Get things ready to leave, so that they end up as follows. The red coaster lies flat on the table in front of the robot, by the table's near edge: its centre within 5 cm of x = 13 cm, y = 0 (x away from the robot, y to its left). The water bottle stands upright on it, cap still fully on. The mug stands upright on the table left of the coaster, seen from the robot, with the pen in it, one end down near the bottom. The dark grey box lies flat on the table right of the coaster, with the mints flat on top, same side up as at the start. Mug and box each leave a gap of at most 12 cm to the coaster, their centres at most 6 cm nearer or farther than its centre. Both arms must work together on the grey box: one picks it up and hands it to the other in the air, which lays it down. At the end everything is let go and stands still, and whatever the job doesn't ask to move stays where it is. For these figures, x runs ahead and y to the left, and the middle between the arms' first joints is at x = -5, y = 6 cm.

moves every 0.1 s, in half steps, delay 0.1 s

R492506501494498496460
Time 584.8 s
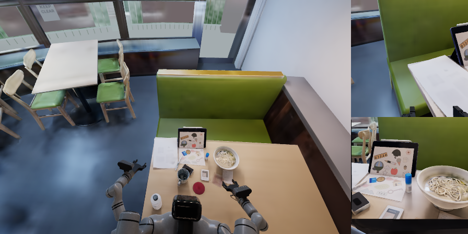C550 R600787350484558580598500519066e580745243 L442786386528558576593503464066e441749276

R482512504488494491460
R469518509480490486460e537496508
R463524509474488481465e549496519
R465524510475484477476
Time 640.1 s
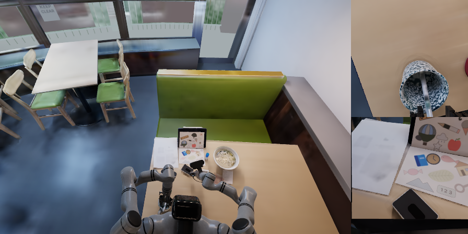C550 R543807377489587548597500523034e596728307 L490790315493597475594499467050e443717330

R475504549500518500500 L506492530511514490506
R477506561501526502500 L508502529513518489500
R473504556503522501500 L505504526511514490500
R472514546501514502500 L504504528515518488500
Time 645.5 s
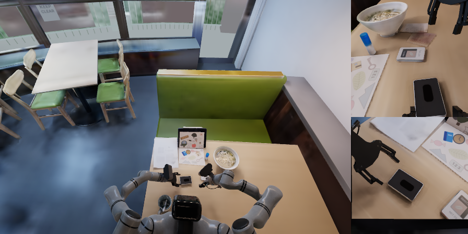C550 R557791351480595525577500564065e618708303 L516807360570570517506517402064e425731309

L513506500
L511504502
L511504502
L513504502500498500500
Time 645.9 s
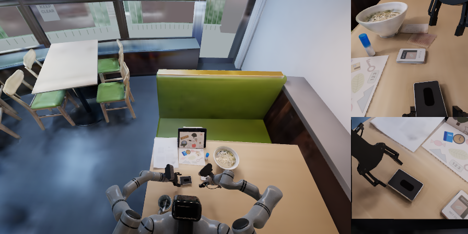C550 R557791351480595525577500564065e618708303 L518808360570570517506517402064e426731310

L511504500
L513504500
L513506500
L513506500
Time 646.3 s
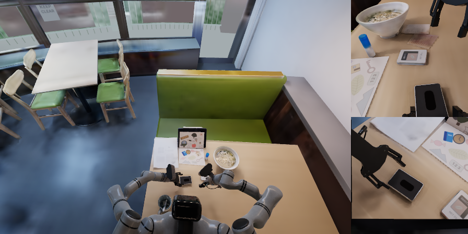C550 R557791351480595525577500564065e618708303 L520808361570569517507517402064e428732311

L511506500
L513506500
L511506500
L505510502
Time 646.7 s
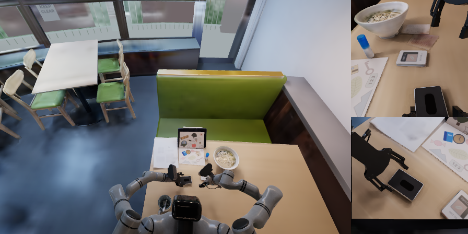C550 R557791351480595525577500564065e618708303 L523809361570569517507517402064e430733311

L501512502
L501512502
L501514504
L499510503
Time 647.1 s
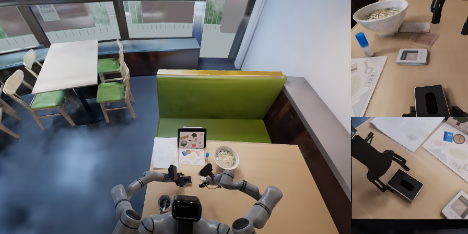C550 R557791351480595525577500564065e618708303 L523812361570570517507517402064e432733311

L501502504497498499500
L501500508496500499500
L501502508494500500500
L503502508491500499500
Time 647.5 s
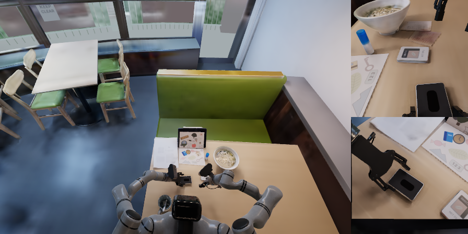C550 R557791351480595525577500564065e618708303 L523813362570570516507515401064e433734312

L501502504491500499500
L501502504491500499500
L501504502
L503506501
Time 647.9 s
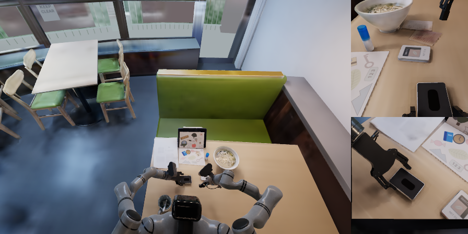C550 R557791351480595525577500564065e618708303 L523813363570570512507509401064e436733315

L502510499496500499500
L502512499492500501500
L502510499489500500500
L504506499489500498500
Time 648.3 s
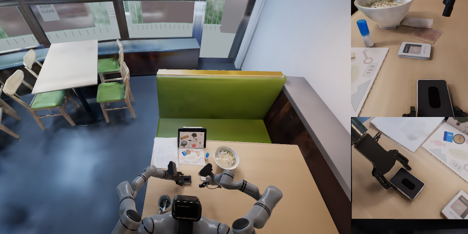C550 R557791351480595525577500564065e618708303 L522816364570571509507505400064e439733316

L504502499491500499500
L506498498
hold
hold
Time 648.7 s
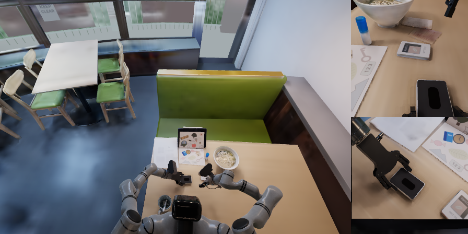C550 R557791351480595525577500564065e618708303 L523816364570571506507501400064e443732318

hold
L500502500500500500460
L500502500500500500460
L500500500500500500460
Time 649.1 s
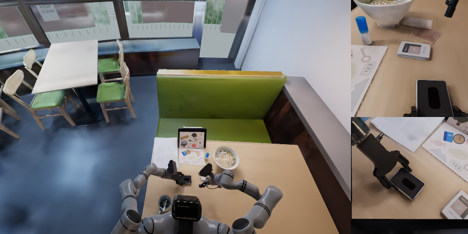C550 R557791351480595525577500564065e618708303 L523816364571571506507501400061e443732318

L497500499500500500460
L497500499500500500460
R497500497501494502500 L498486501
R494500496501490502500 L498472501
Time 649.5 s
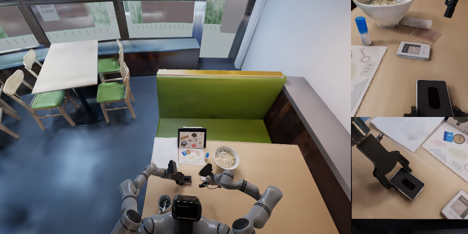C550 R556791350479595525577500564065e619708303 L523815363571571505507500400061e442732318

R492500488500478500500 L499456490502512499490
R486500484500468500500 L498450475503522501490
R486502486499466503500 L503446467501528502490
R488500489501470502500 L502452470502528499490
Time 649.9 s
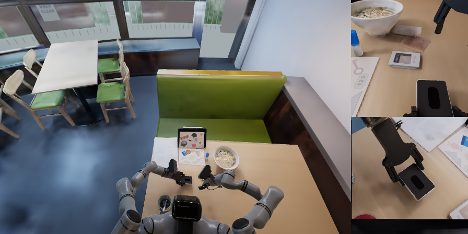C550 R554791348474594521563500578065e619707302 L524807359571571498497500400061e439729320

R493500492500480500500 L501466478502522499490
R491500493500482500500 L503470484500516500490
R492500494500482500500 L504472486500516500490
R492500494500484500500 L504474486502514499490
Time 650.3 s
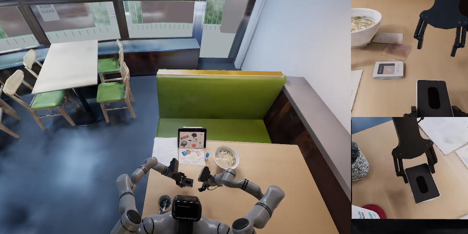C550 R552791346471594516549500587065e620706303 L524800354570571487482500402061e439725323

R494498496500488500500 L502480489502510499490
R494500496500490500500 L501484491500508500490
R497500497500490500500 L500488494500508500490
R494500496500488500500 L502486495502508499490
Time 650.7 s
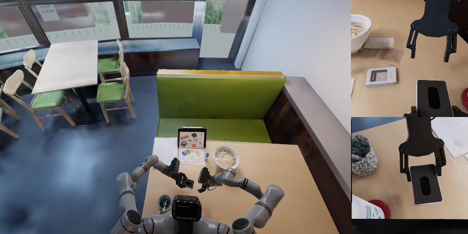C550 R551791345469594513541500591065e619705303 L524797351568571482475501403061e439723325

R494500496500488500500 L502486495500506500490
R494500496500490500500 L502486495500506500490
R497500497500490500500 L501492497
R497500497500490500500 L501496502
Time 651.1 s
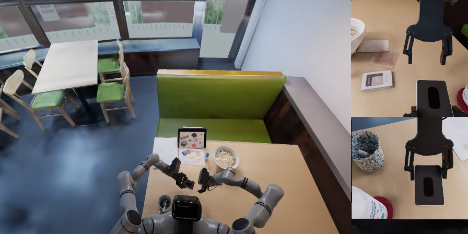C550 R550791344468594511533500594065e619705304 L525795350567571479471500404061e440722326

Re497508499
Re497510499
L501496502
hold
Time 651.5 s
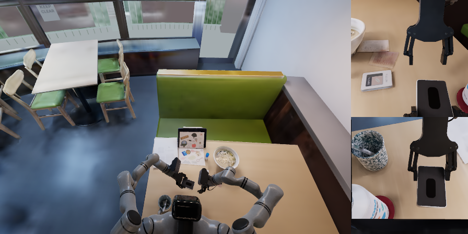C550 R549791343467594510530500595065e619706304 L525795350567571479470500404061e440722326

hold
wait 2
R486508503500504500500
R472516506500508500500
R456516507500506500500
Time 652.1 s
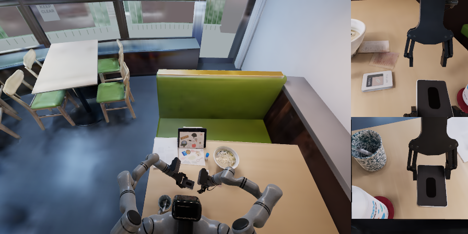C550 R548792344468594511533500595065e617707305 L525794350567571480470501405061e440722326

R451512511501504502500
R457508511501504502500
R467506509
R471502508
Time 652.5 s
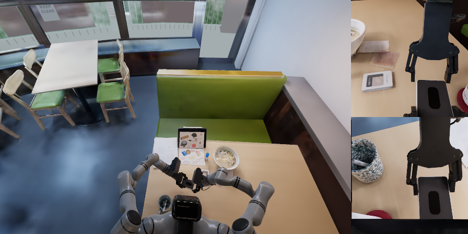C550 R540795346468594512537501593065e612711309 L525794350567571480470501405061e440722326

R477500506
R485500505
R489500504
R489500504
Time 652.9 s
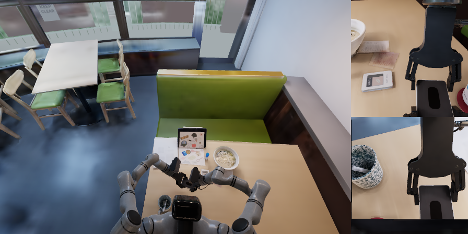C550 R537795347468594512536501593065e609712311 L525794350567571480470501405061e440722326

R487500505
R487500505
R487500505
R492500503500498500460
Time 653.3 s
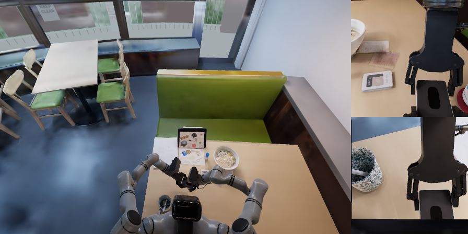C550 R534795348468594512536501593065e607712312 L525794350567571480470501405061e440722326

R496500501500498500460
R498500501500500500460
R500500500502500499460
R500500500502500499460
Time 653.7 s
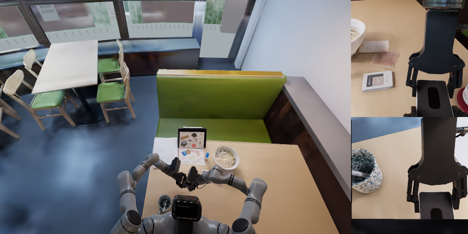C550 R534795348468594512536501593060e607712313 L525794350567571480470501405061e440722326

hold
hold
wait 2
L502500499500500500514
L502500499500500500505
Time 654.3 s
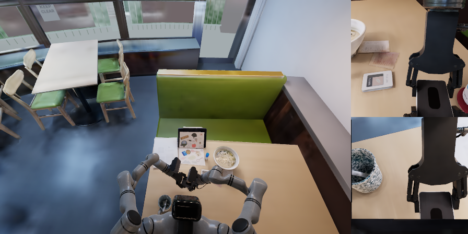C550 R534795348468594512536500593060e607712313 L525794350567571480470501405061e440722326

hold
hold
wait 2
L482498504
L467492509
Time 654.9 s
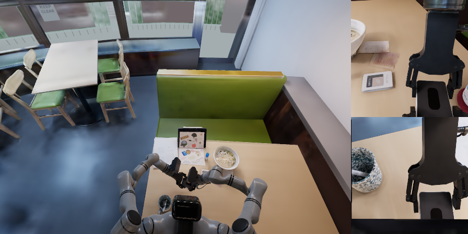C550 R534795348468594512536500593060e607712312 L525794350568571479470501405064e439721326

R517500494 L447484519
R536500487 L438480522
R551510471500512500490 L437470520
R552518461500522500490 L445460517
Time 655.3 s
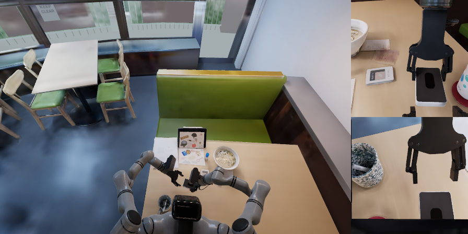C550 R538796346468594513537500593060e610712309 L515790353568571479470501405064e435719327

R547520458499518498490 L457462515
R545520459500520500490 L468472511
R545524452500524500490 L477478506
R547528447499526498490 L480482505
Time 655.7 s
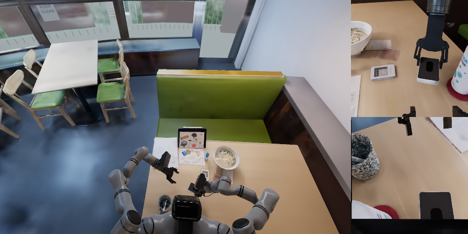C550 R547799337470594517551500586060e618715298 L508784356567571479470501405064e431715327

R546526450500526500490 L487490505
R547526447500526500490 L492496503
R547526447499526498490e515524405
R545526448500526500490e508522402
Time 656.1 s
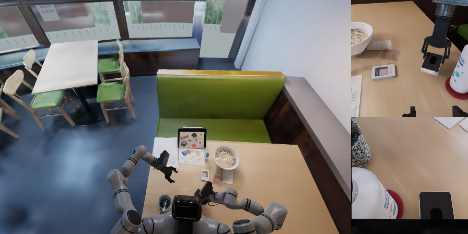C550 R556805327474594523567500575060e623718282 L506782356567571479470501405064e430714327

R543526449500526500490
R538522451500522500490
R525514468500514500490
R519514476500512500490
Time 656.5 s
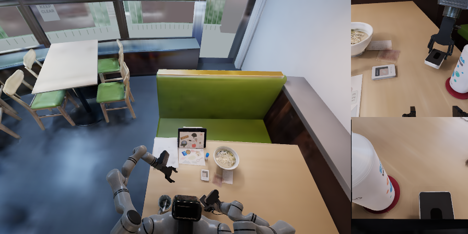C550 R564809317478594527578500563060e624721265 L506782356567571480470501405064e430714327

R517516481500510500490
R515516478498510501490
R512514485500508500490
R511512488500506500490
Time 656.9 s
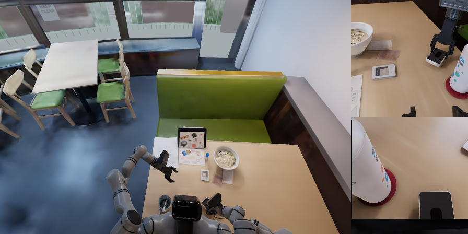C550 R568812313480594528582500557060e624721258 L506782356567571480470501405064e430714327

R506506492
R501508497
R500512500
R500514500
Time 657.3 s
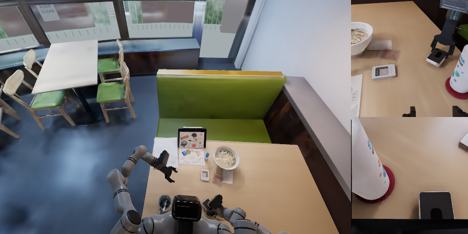C550 R569814312481594528583500555060e623721255 L506782356567571480470501405064e430714327

R500512500e490510489
R500512500e489512487
R497508499500502500514
R498502501500500500506
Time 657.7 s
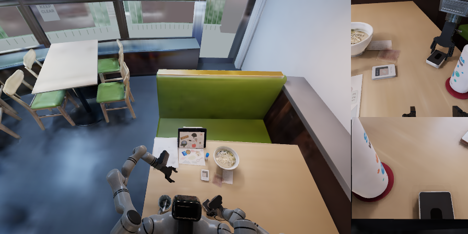C550 R569816312481594528583500555060e621722254 L506782356567571480470501405064e430714327

R500500500500500500506
hold
hold
hold
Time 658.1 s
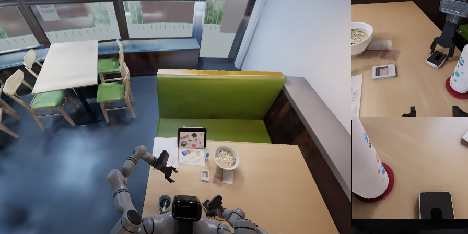C550 R568816312481594528584500555065e621723253 L506782356567571480470501405064e430714327

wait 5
R500484500
R500468500
R499464522501508502500
R499466540499516503500
R496480561499522504500
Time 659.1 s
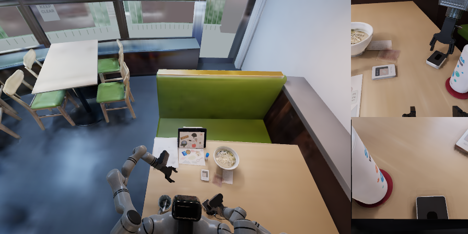C550 R569810314482594529586501551065e622722255 L506782356567571480470501405064e430714327

R491494571498526507500
R493502553498520505500
R491502554500520506500e474534528
R492504562498526507500e467538533
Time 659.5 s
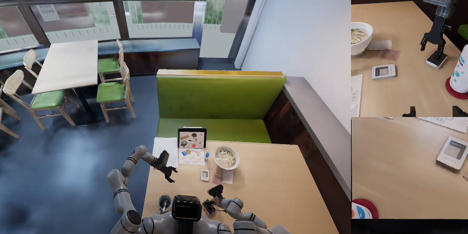C550 R569809327483594531593504537065e620727264 L506782356567571480470501405064e430714327

R491502554500522506500
R487500553500520506500
R495502563498526505500
R492498556499520504500
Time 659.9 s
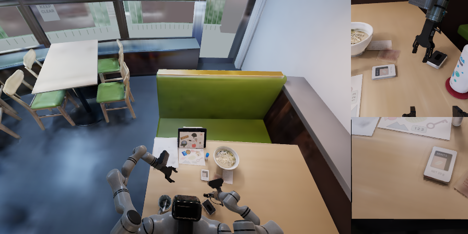C550 R568810338486593533598508519065e614733270 L506782356567571480470501405064e430714327

R489500553498520507500
R493502558498524505500
R491500554499520504500
R487500543499514504500
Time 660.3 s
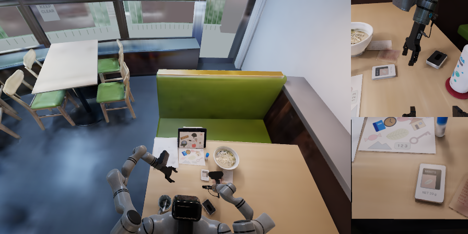C550 R568810350488593535599511503065e609736279 L506782356567571480470501405064e430714327

R496502535499514504500
R494500532499512504500
R494500525499510503500
R493500522501508502500e479508514
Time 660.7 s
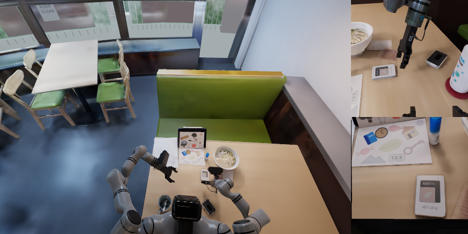C550 R567810357489593535599514493065e606737284 L506782356567571480470501405064e430714327

R496500512e483508506
R496502508498504501500
R497502510498504501500
R496500514499506503500
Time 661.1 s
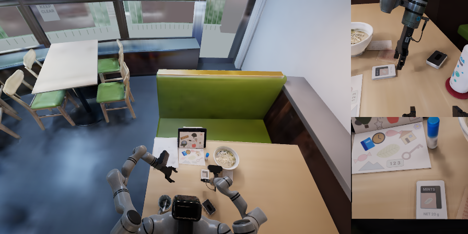C550 R567810359490593536598514490065e604738286 L506782356567571480470501405064e430714327

R496500514499506503500
R496500512
R496500506
hold
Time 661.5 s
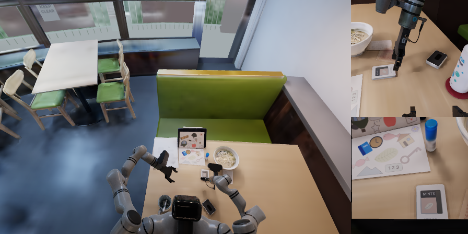C550 R567810362490593535598515487065e602738288 L506782356567571480470501405064e430714327

hold
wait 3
R498500505
R500502511
R500502513
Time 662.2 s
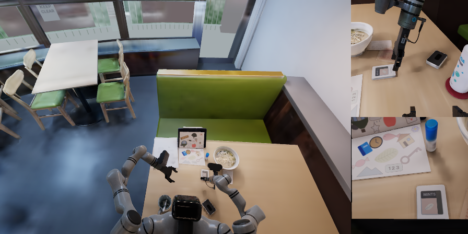C550 R567810362490593535598515487065e602738289 L506782356567571480470501405064e430714327

R500502513
R500502513500502500500
R500502513
R500502513
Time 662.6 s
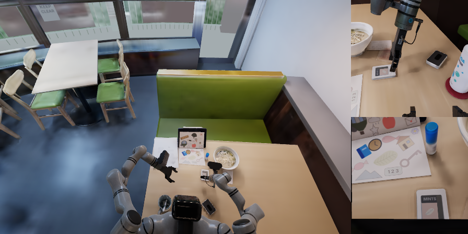C550 R567811365491593535598515486065e602737290 L506782356567571480470501405064e430714327

R500502513
R500502513
R500502513
R500502513
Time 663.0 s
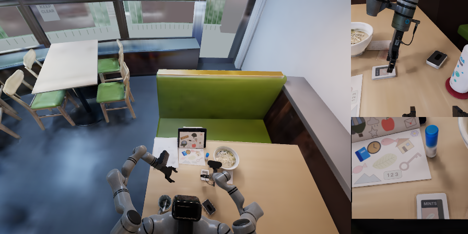C550 R567811367491593535598515486065e601737292 L506782356567571480470501405064e430714327

R498502511
R498502513
R500502513
R500502513
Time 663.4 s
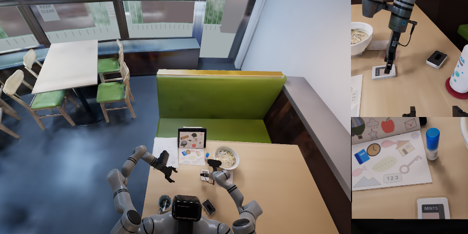C550 R568812370491593535598515486065e600736294 L506782356567571480470501405064e430714327

R500504511
R500506511
R501506510
R498508507
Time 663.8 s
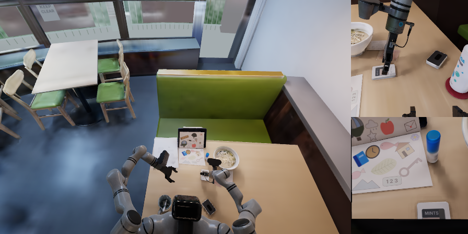C550 R568813372491593535598515486065e599736296 L506782356567571480470501405064e430714327

R497510503
R498508501
R498508501
R496510499
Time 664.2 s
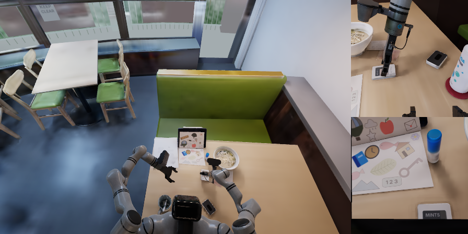C550 R568814373490593535598516485065e599736296 L506782356567571480470501405064e430714327

R496508499
R494504500501500497500
R492502501501500496500
R489502500500500494500
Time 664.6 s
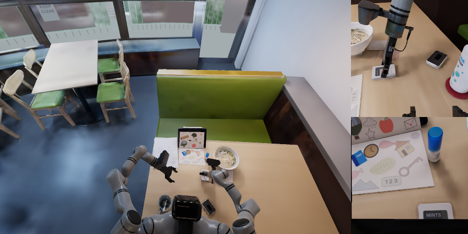C550 R567816373492593536598514485065e597736296 L506782356567571480470501405064e430714327

R492502501499500492500
R494504500499498490500
R494504500497498492500
R495504498497500492500
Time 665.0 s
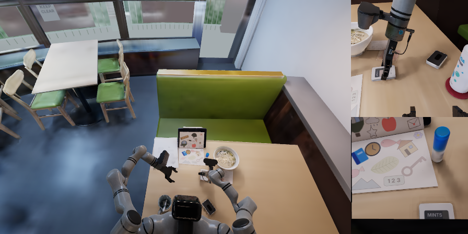C550 R565816373496593535599509486065e594737298 L506782356567571480470501405064e430714327

R497504499499500490500
R496504499498500488500
R497504499498500488500
R497502499500498494500
